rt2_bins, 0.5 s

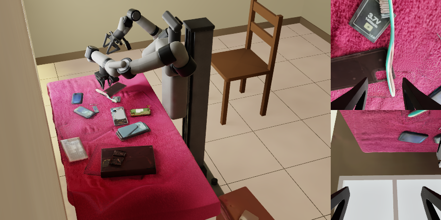R 300 -381 224, 71 0 -71, 0 100 1, 89. L 347 -240 70, 1 0 -100, 93 37 1, 43. Base. Camera 678 1724 1330, -27 -76 -59, -94 33 0

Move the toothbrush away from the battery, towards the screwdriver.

0 128 128 128 128 128 128 3 129 128 113 128 129 129 132 128 128 128
